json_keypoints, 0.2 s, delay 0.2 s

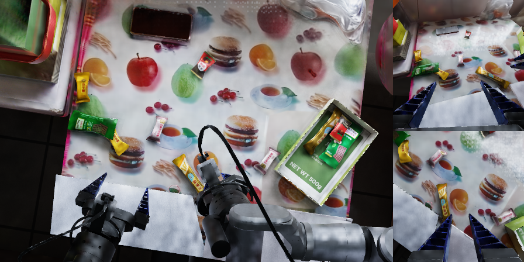R 293 47 91, 33 24 -91, 60 -80 0, 39. L 253 260 139, 79 -16 -59, -20 -98 0, 103. Camera 363 105 1084, 4 1 -100, 15 -99 0
{"right": {"points": [254.1, 18.4, 200.7, 275.7, 71.0, 91.1, 310.8, 23.7, 91.1]}, "left": {"points": [157.6, 279.6, 210.2, 240.4, 199.9, 139.5, 264.6, 320.9, 139.1]}}

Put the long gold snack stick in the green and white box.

{"right": {"points": [241.0, 37.8, 187.6, 259.8, 93.0, 78.8, 298.2, 48.8, 78.7]}, "left": {"points": [157.6, 279.4, 210.1, 240.3, 199.7, 139.4, 264.5, 320.7, 139.0]}}
